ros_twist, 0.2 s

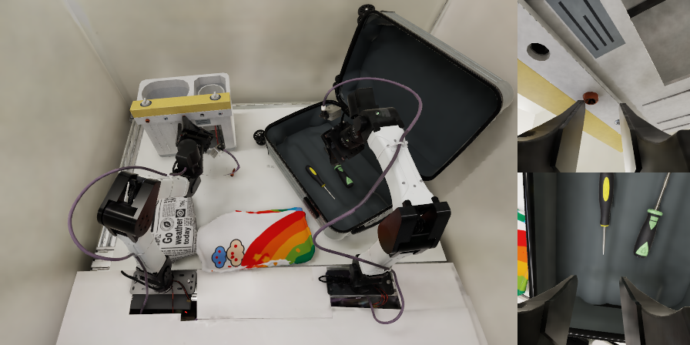R 327 -240 228, 36 27 -89, 59 -81 -1, 42. L 477 259 223, 99 13 -3, -9 49 -87, 31. Camera -174 -17 949, 53 2 -85, 1 -100 -2

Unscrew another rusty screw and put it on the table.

right_twist: {linear: {x: 0.000, y: 0.000, z: 0.000}, angular: {x: 0.00, y: 0.00, z: 0.00}}
right_gripper: {position: 0.042}
left_twist: {linear: {x: 0.004, y: -0.001, z: 0.003}, angular: {x: 0.00, y: 0.00, z: 0.00}}
left_gripper: {position: 0.032}
